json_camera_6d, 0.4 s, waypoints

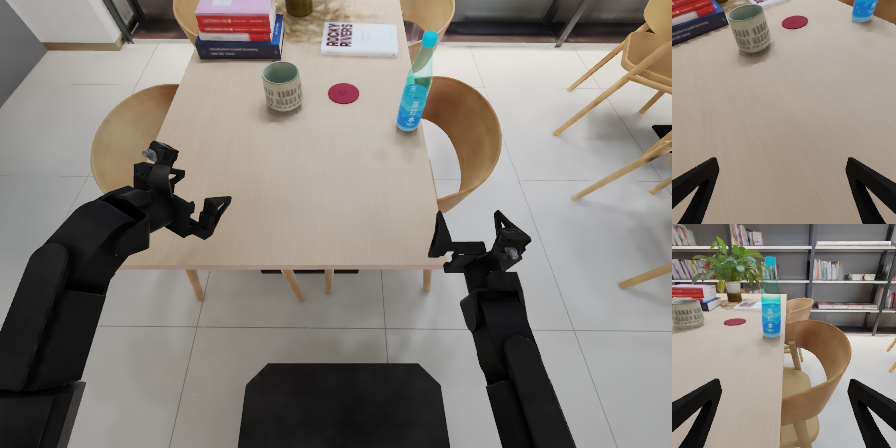R 233 -11 523, -1 -87 49, 100 -1 0, 99. L -237 -63 530, 35 -42 84, 87 48 -13, 99. Base. Camera 558, 0 -49 -87
{"right": {"position": [0.233, -0.011, 0.523], "rotation": [-0.003, -0.487, -0.874, 1.000, -0.009, 0.002], "gripper": 0.099}, "left": {"position": [-0.237, -0.063, 0.530], "rotation": [0.346, -0.774, -0.530, 0.871, 0.475, -0.126], "gripper": 0.099}, "base": [0.000, 0.000, 0.000]}

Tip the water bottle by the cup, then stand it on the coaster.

{"right": {"position": [0.233, -0.011, 0.523], "rotation": [-0.005, -0.485, -0.875, 1.000, -0.010, 0.000], "gripper": 0.099}, "left": {"position": [-0.237, -0.063, 0.530], "rotation": [0.346, -0.773, -0.531, 0.870, 0.476, -0.126], "gripper": 0.099}, "base": [0.019, 0.004, 0.000]}
